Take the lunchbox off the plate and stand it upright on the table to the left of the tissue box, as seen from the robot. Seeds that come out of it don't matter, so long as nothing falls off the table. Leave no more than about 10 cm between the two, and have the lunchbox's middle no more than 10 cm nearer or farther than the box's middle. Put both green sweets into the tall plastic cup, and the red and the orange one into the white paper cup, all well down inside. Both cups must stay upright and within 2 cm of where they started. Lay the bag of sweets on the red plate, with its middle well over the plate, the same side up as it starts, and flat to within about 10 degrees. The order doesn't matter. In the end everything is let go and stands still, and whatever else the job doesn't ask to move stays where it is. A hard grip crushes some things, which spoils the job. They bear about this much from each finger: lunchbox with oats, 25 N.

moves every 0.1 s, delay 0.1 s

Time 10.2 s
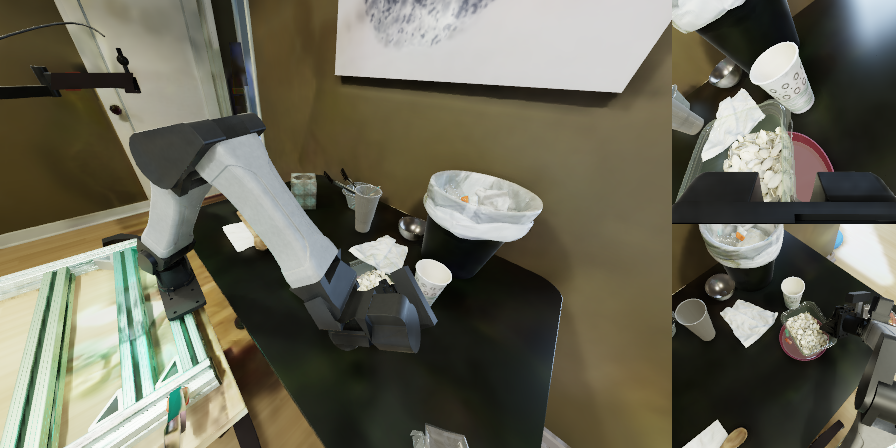C534 R528606331558551564544546423009

R470479530
R469486536503499500500
R467488538503499501500
R467487538503499500500
R469486536
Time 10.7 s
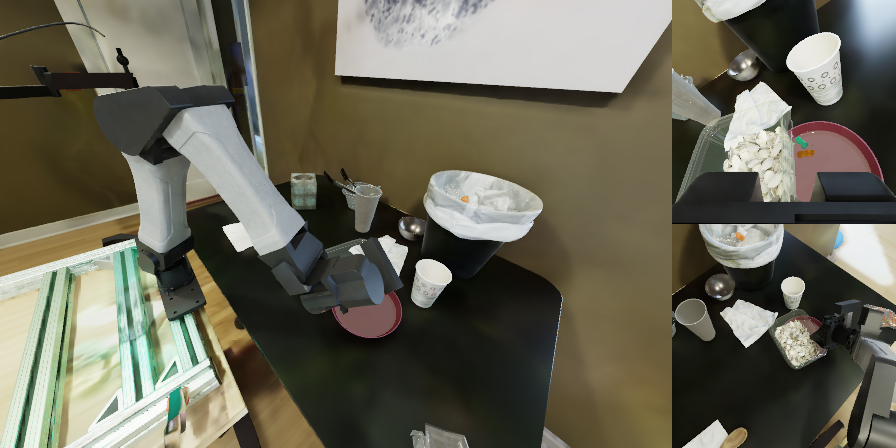C534 R515603343557551564546544423009

R469487535503500500500
R468488535503500501500
R467490535503500501500
R467490535503500501500
R468491535503501501500
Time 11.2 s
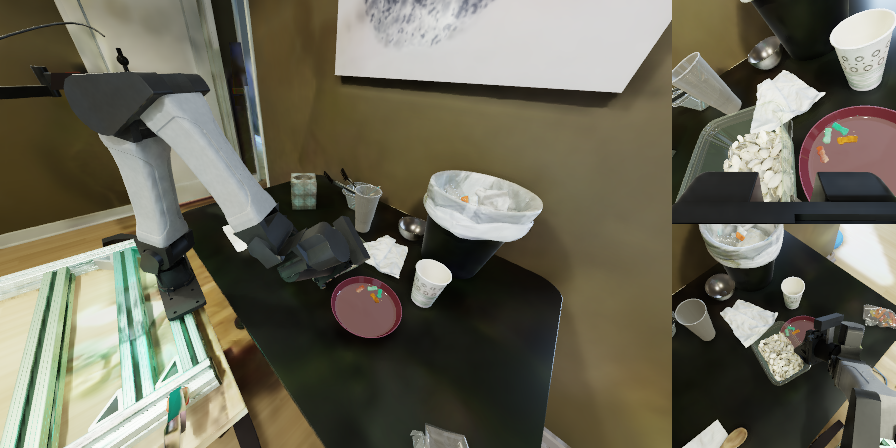C534 R504602356556551565548544424009

R468491534503501501500
R468492534503501501500
R468493534503502502500
R468494533503502502500
R468495532503502502500
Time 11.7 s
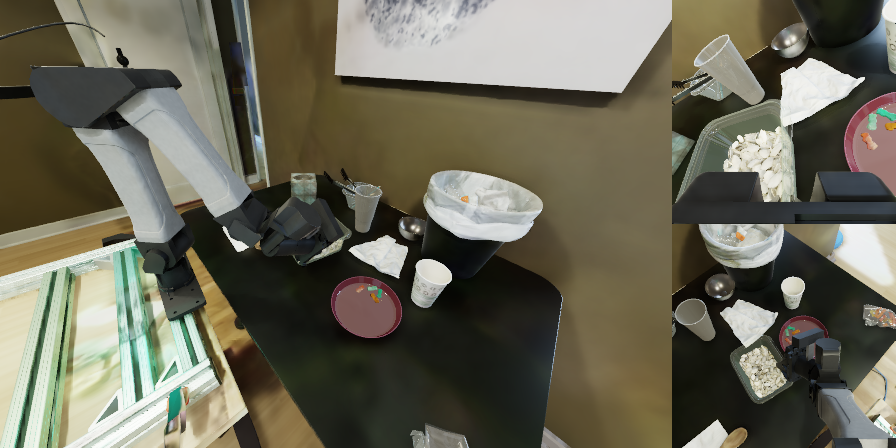C534 R491601372555551566549544425009

R469495531503503502500
R470495530503503502500
R470495530502503501500
R470496529502504501500
R471496528502504501500
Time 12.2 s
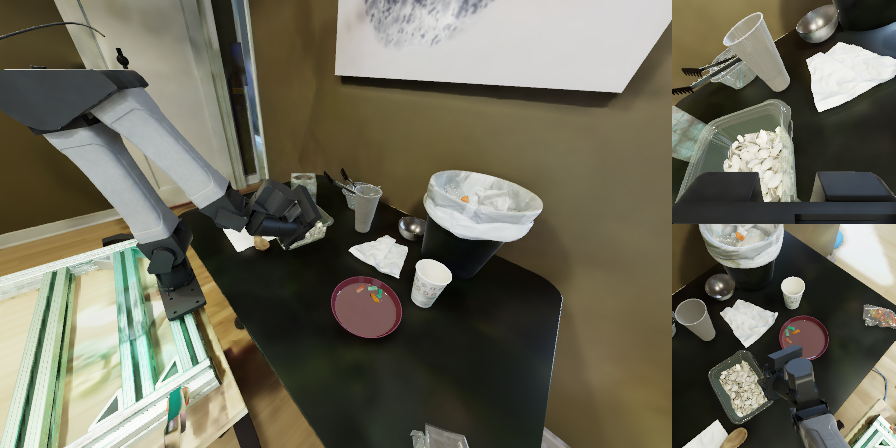C534 R479600384553552567551544426009

R473497527503505501500
R474496527503505501500
R474496526502506501500
R475495526503506501500
R477494527503507501500
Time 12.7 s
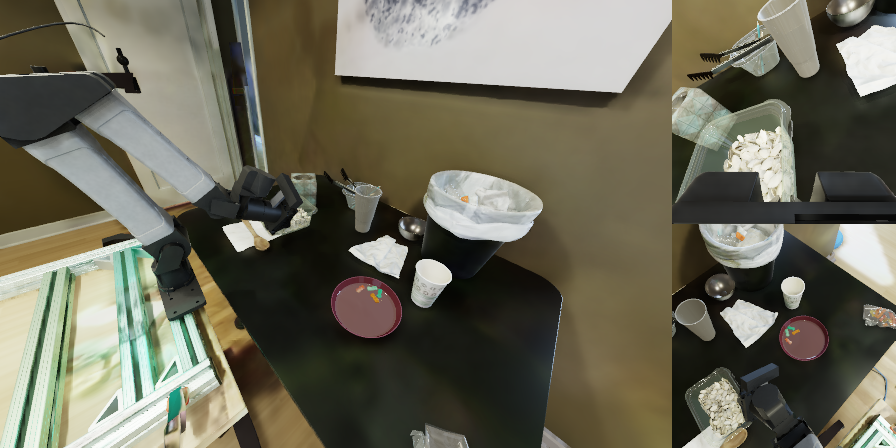C534 R465600400551553568553543427009

R478494527503507500500
R480492528504507500500
R483489529505507500500
R489488527505507500500
R488486530505507499500
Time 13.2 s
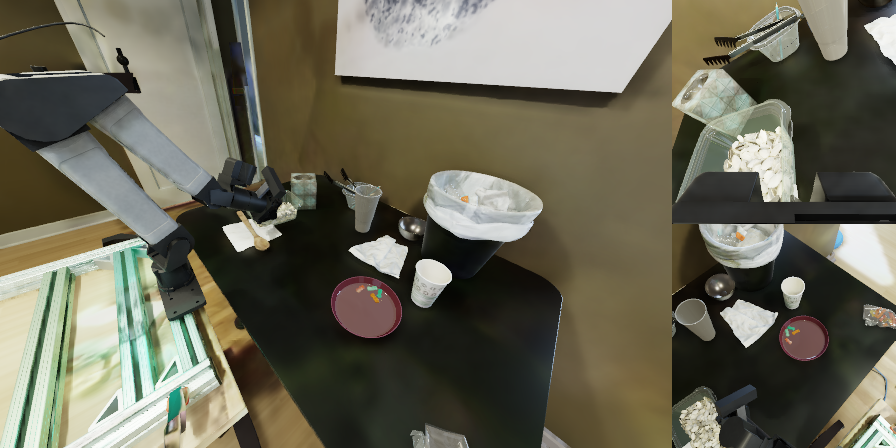C534 R453601410549554568553543427009

R485486533505506499500
R481488535505506500500
R480489534505506500500
R480489534505506500500
R480489534505506500500
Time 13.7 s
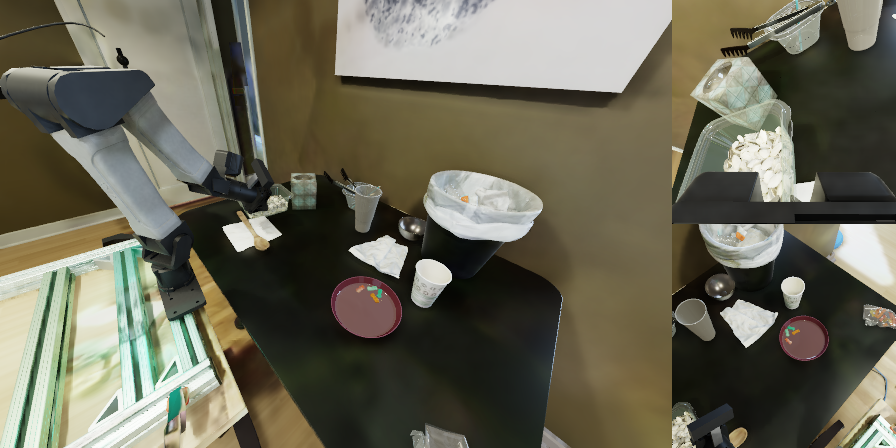C534 R443601423550554568554542427009

R480489535505506501500
R480489536505506501500
R480488535505505501500
R480488537506505501500
R479489538506504501500
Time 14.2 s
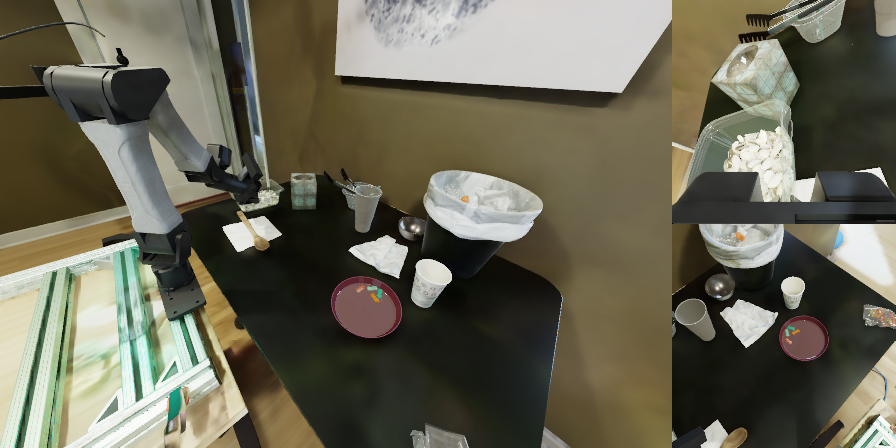C534 R432601435550555567554540426009

R479490538505504501500
R480491538505504501500
R481491540505504501500
R482491541506503501500
R484492542505503501500
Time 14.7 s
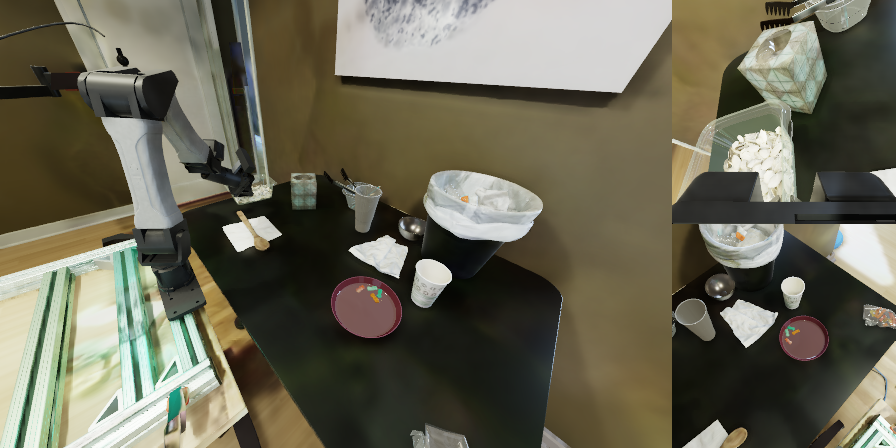C534 R422602450551555566554540426009

R486494543505503501500
R488495543505503501500
R493497544505502501500
R498499545504502501500
R502500543503502501500
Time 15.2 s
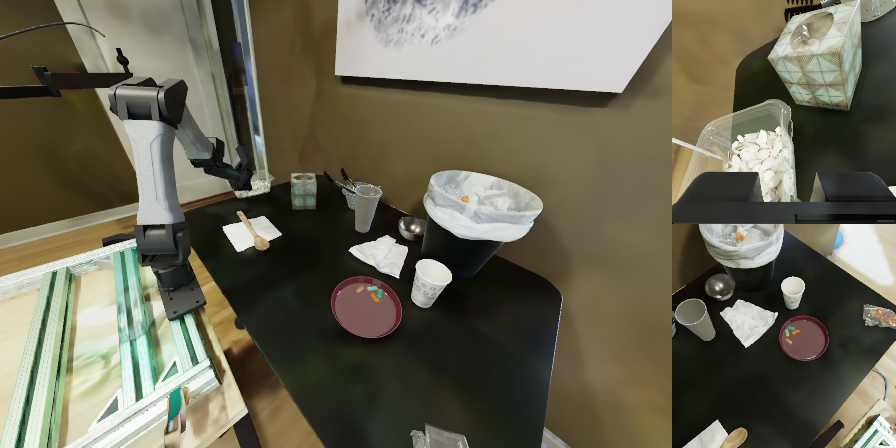C534 R416605469551554567553541426009

R502497529503501501500
R504496525503501501500
R506496524503501501500
R507497526503501501500
R507497522
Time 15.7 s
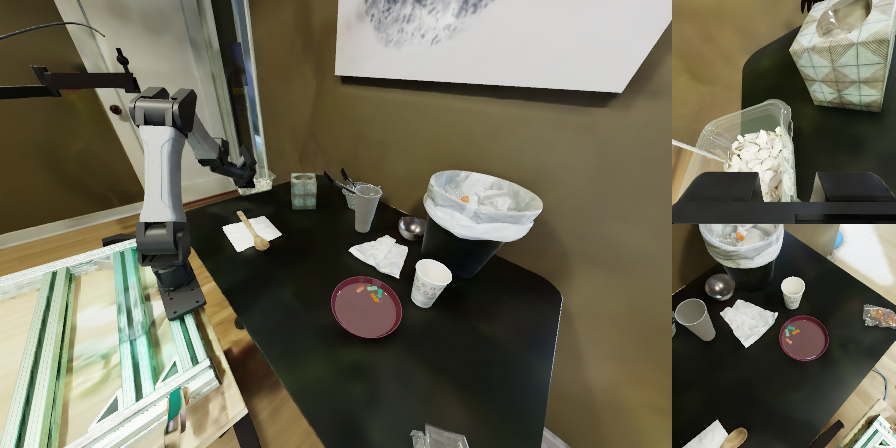C534 R415607478551554567553542426009

R506496518
R505496516
R504495515
R504495514
R505495514
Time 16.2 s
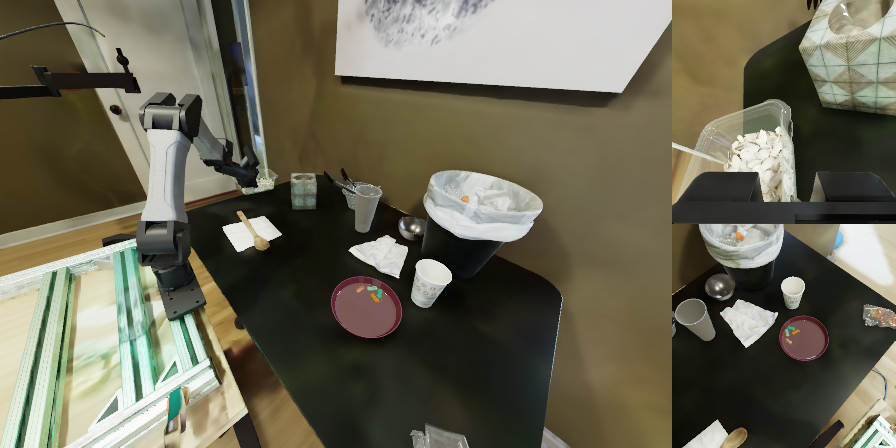C534 R416609483551554567553542426009

R506495514
R505494512
R505493509
R504493507
R504493506
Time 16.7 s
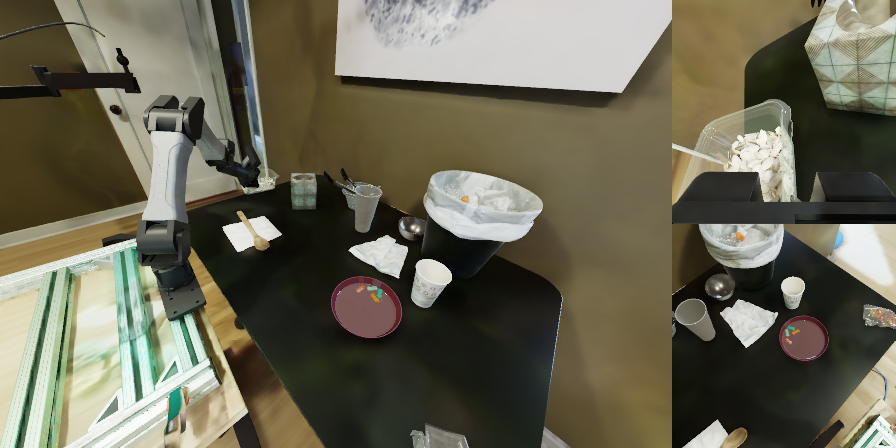C534 R416610485551554567553542426009

R504493506
R504493506
R503493505
R502495503
R500498502
R499498501
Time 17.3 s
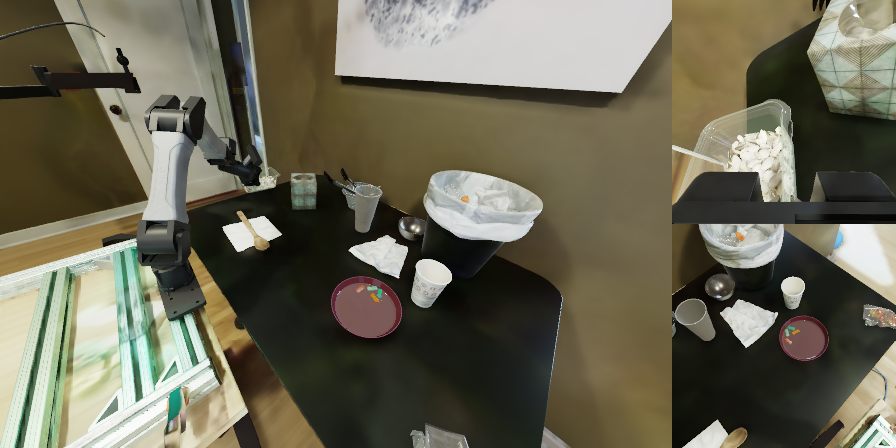C534 R417608487551553567552543426009

R499498501
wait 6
R510502505
R520505510
R530510514
R536515513
R525516507
R518516506497498500500
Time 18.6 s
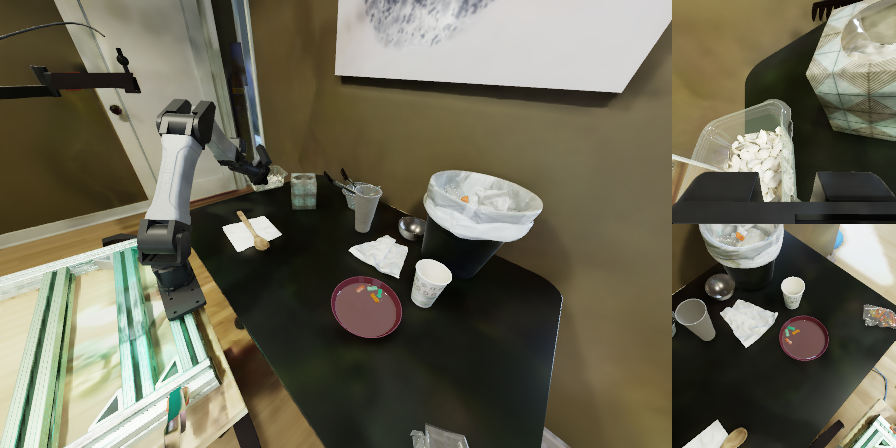C534 R429610492552552567550544426009

R513513507498497500500
R512511509499497501500
R508509506
R508512503
R506513502
